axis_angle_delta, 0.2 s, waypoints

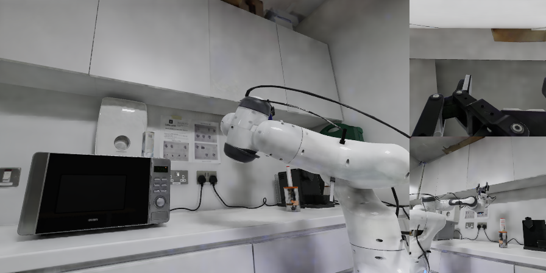R 504 -125 635, 11 0 99, -2 100 0, 88. Camera -344 620 131, 88 -39 25, -40 -92 -2

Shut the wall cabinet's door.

done
